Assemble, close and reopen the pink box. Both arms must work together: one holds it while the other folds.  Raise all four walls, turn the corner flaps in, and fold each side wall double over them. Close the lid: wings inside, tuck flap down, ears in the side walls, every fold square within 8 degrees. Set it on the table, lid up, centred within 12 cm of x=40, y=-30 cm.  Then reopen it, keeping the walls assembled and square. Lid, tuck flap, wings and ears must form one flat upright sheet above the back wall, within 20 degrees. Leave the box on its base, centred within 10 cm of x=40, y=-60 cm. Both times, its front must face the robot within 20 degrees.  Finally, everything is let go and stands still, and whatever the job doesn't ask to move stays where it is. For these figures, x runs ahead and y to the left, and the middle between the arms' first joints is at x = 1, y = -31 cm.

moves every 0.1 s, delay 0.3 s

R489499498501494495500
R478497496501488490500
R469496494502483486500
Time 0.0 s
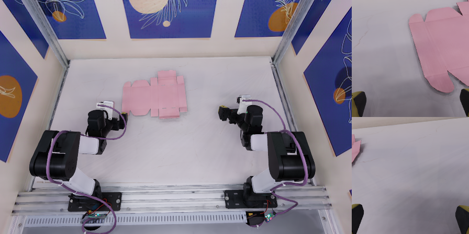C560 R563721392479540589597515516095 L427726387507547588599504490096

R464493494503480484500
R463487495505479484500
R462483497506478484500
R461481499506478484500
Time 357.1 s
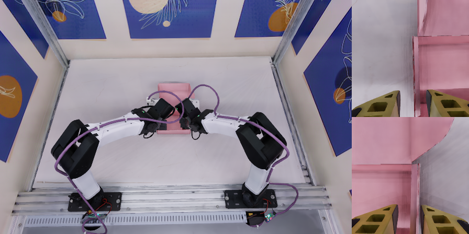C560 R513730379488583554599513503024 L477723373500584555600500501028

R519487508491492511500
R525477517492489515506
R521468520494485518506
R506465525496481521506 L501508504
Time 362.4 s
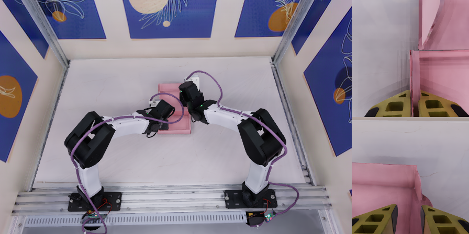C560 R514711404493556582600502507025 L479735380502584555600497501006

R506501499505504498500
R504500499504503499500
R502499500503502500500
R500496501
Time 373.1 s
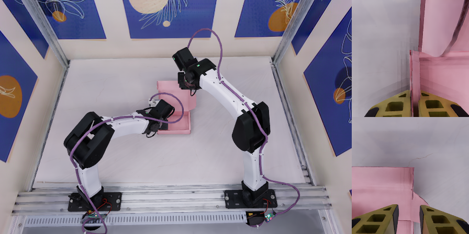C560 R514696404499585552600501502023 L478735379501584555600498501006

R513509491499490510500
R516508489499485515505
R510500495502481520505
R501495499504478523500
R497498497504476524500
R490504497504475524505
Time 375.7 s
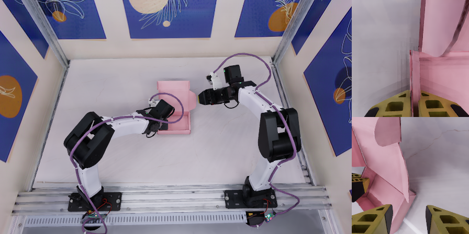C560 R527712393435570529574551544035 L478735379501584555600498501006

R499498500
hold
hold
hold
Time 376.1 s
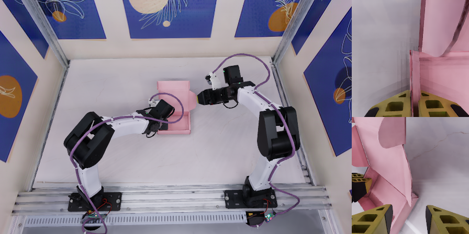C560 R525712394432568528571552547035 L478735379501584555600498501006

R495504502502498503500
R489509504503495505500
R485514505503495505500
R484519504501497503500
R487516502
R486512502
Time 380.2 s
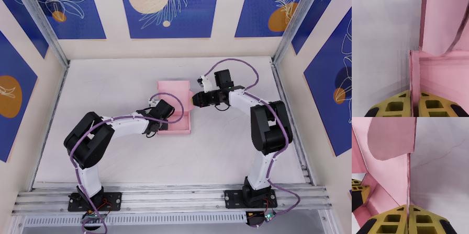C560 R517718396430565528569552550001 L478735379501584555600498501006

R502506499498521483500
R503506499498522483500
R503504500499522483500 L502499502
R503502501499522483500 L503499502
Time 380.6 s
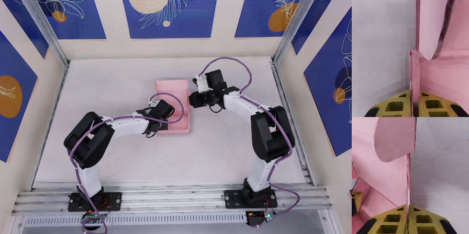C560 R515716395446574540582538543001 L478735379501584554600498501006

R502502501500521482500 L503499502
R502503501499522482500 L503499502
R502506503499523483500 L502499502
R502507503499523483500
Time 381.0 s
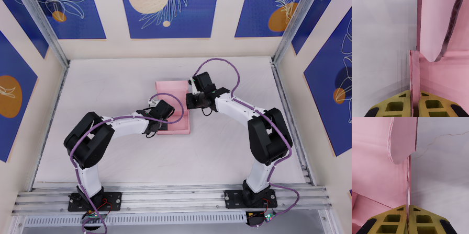C560 R514716394467581549594522527001 L478735379501584554600499501006

R501508503500523483500
R502508503500518488500
R503508503500513493500
R504508503499509497500
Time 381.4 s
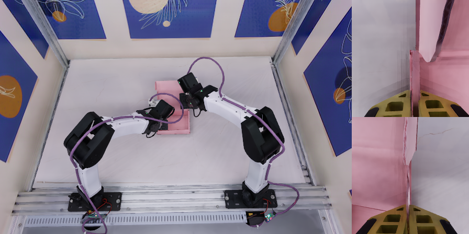C560 R513715394490584554599505511001 L478735379501584554600498501006

R503508503499507498500
R503507504499506498500
R502507504500506498500
R502506504500504498500
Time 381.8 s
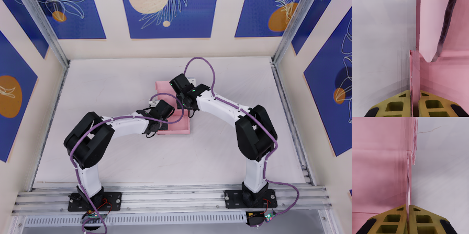C560 R513715393500584554600498503001 L478735379501584554600498500006

R501504503
R500502503
R500500502
hold
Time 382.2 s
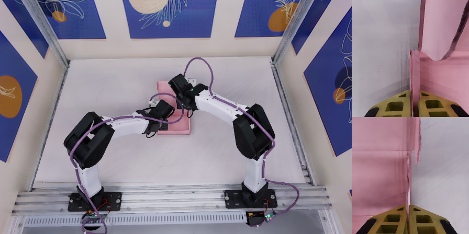C560 R513717394504584553600497498001 L478735379501584554600498501006

hold
hold
R500500501500499500523
R500500501500499500523
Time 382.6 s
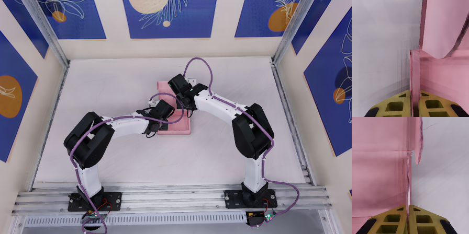C560 R513717394505584554600496497001 L478735379501584554600498501006

R500501501500499500513
R500501500
hold
hold
hold
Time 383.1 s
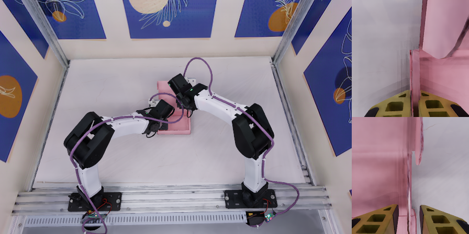C560 R513717394505584554600496497023 L479735379501584554600498501006

hold
R499482487
R498463474
R499463475
R500465481
R505476490501503501500
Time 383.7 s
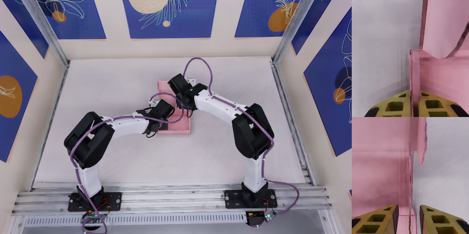C560 R513717394505584554600496498023 L479735379501584554600498501006

R508488492499503500500
R508491492499503500500
R507490493
R506489494
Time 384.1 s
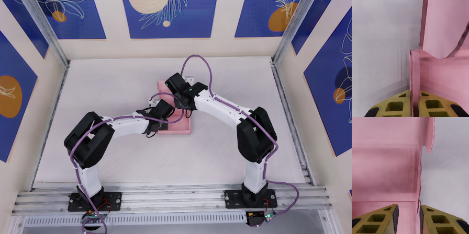C560 R511710390503584555600496500023 L479735379501584554600498501006

R504490496
R502494498
hold
hold
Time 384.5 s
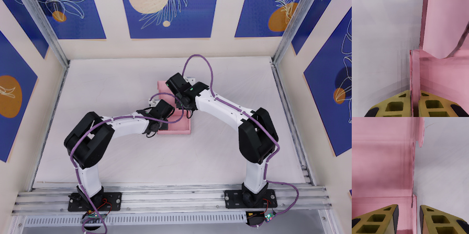C560 R513709389504584554600496498023 L479735379501584554600498501006

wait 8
R507499501498498506500
R514497501496496512500
R520496500494494518495
R523495501494493521495
R516496501494491523494
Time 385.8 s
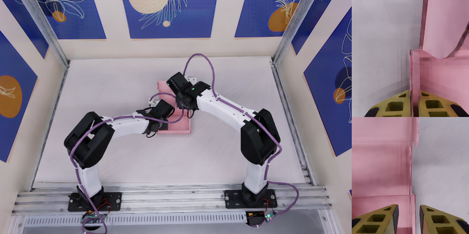C560 R514707388503585553600498497023 L479735379501584554600498501006

R510498499493488524495
R503503504493487526494 L500500500500500500519
R498506509493486529495 L500500500500500500519
R493509512493485531495 L500500500500500500512
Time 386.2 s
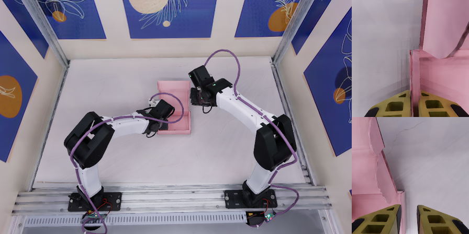C560 R525705389489587548599515496016 L479735379501584554600498501006

R490510513493484532500
R489515514492484532500 L499490492
R489517514492484532500 L499479485
R490512515493484533495 L498469479
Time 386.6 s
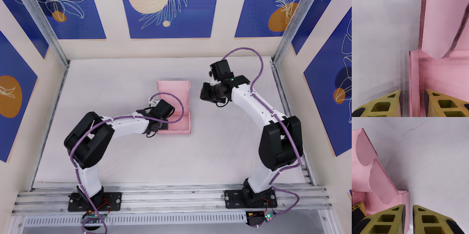C560 R530704393466585542593538499008 L479735379502584555600498501024

R491504517495485534495 L498459473
R483503521497485535500 L497466479
R475506522498486535500 L494479486
R469511522497486535500 L493492491498497502500
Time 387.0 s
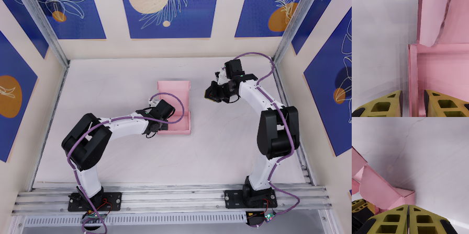C560 R533711397443577528580560498001 L479731377502584554600498500024

R469512522496487536500 L493496492498498502500
R472509523496488536500 L495495493
R474507522496489536500 L496495494
R483500515498492529500 L500492484505499500495
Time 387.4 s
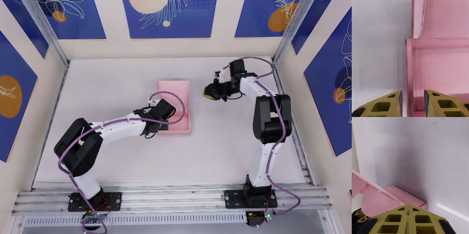C560 R529717404423561518562579498000 L479725374502583555600498500024

R490494507499494521500 L505490474511499500495
R496489501501495515500 L507491466516500501492
R498489501501496512500 L507494467518498501493
R500494500501497510500 L514502478520497500493
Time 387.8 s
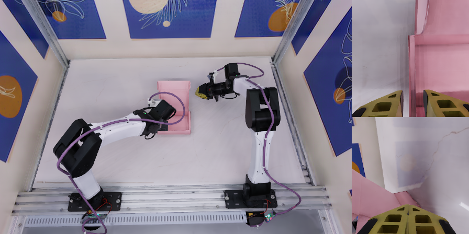C560 R522723410410542510542591497000 L479724371501583556600499501021

R500496499500497509500 L523508487522496499494
R500498499500497508500 L519508496518495498500
R492503498499497506500 L520516497517495499495
R483504498499498504500 L521519495518495500495
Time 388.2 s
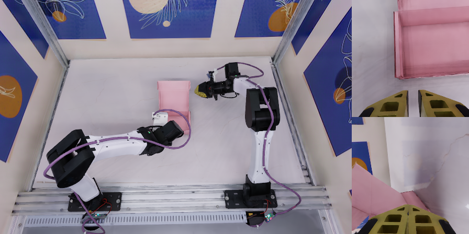C560 R521720411407536509536593499000 L485722359501573568600502497011

R484502499 L517518495515496500500
R480503498 L518518501514497499500
R479507495 L516513511513496498500
R479510494 L517513514512496498500
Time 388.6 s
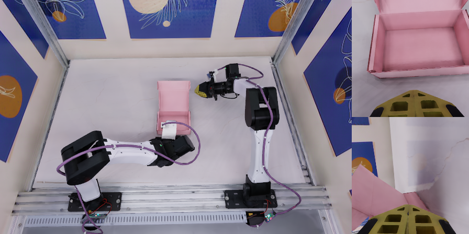C560 R521721413406532509532595499000 L493726355500562579600503497000

R484512493497499500500 L513509512509497498500
R487514493497500499500 L514505509508498497500
R489513494497500499500 L514504508507499498500
R489514494497500498500 L514507507507500499500
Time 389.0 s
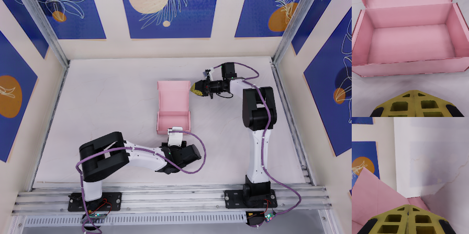C560 R515720413405530509530595501000 L498731356498554584600504500000

R489514494497500498500 L512509506506500501500
R489514494497500498500 L509509505505500501500
R490513494498500498500 L510508505505500501500
R490513495498500497500 L509508504505500502500
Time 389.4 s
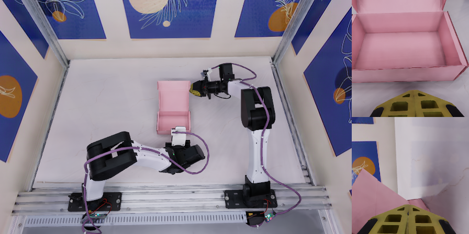C560 R513721413405529508529596501000 L502731358499549587600501501000

R491514494498500497500 L508509504505500502500
R493514494497501497500 L505508503504501502500
R494513495498501497500 L503507502503501502500
R496512495498501497500 L501506502502500502500
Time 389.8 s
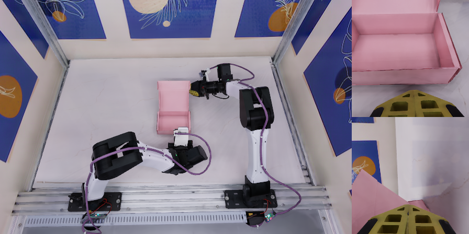C560 R511721413404528508528596501000 L504732359498546589600501502000

R496513495498501497500 L500507501502500503500
R496513494498501497500 L500508501501500503500
R496513494498501497500 L500508501501500503500
R496511495498501497500 L500507501
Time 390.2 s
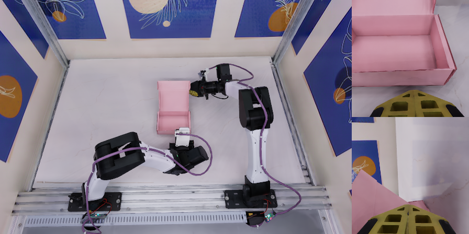C560 R511721413404528508528596501000 L505732360499544590600500501000

R497506498 L501503501
R500502501
hold
hold
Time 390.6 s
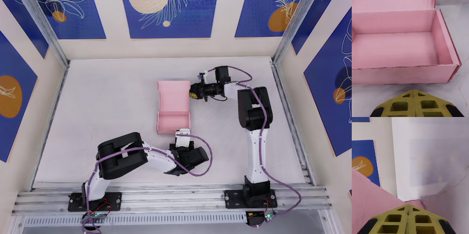C560 R510724412405530507530595499000 L505734360497544590600503501000

hold
hold
hold
hold
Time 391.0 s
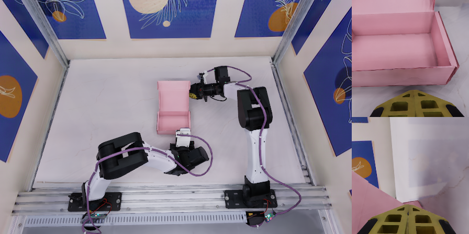C560 R509724412405531508531595499000 L506734360498543590600502501000

hold
L502502505
L504504511501501500500
R501494493 L503503511
R501489487 L502502507
R501483485 L499499506
R500470489503500501500 L498500506
R500459493506501501500 L497500506
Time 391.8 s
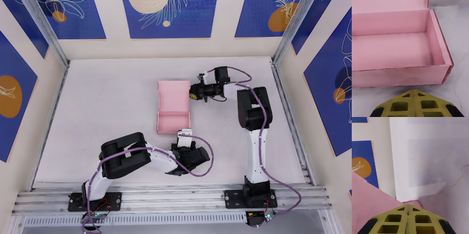C560 R510726411405531507531595497000 L507735361499542591600503500000

R499457493507501501500 L497500505
R499463489506500501500 L497501505
R498469487505500501500 L498501502
R497472485504500501500
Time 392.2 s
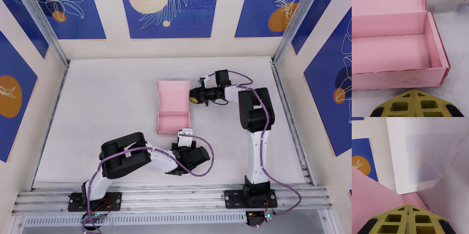C560 R511725406405532507532595494000 L508735361499542591600503499000

R496471484504500501500
R495471481505500501500
R495472479506499501500
R495475479506499501500
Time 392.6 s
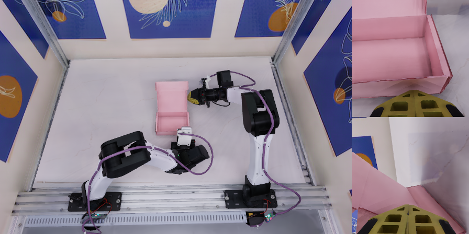C560 R511721401406532507532595493000 L507735363498542591600503500000

R496477488507500501500
R496480491506500500500
R497482492506500499500
R497482491506500498500
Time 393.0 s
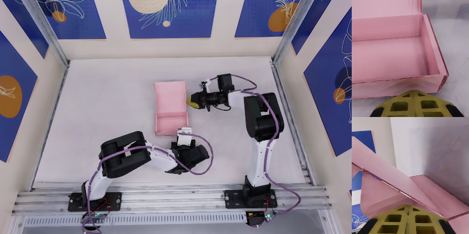C560 R511719394406532506532595493000 L507735362499542591600503500000

R497482491506500498500
R497484492506500496500
R497486491506499494500
R497488490505499493500
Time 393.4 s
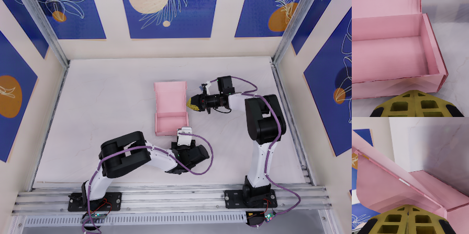C560 R511719391406534507533594493000 L507735362499542591600503500000

R498489490504499493500
R499489492503499495500
R499489494503499497500
R499488495503499498500
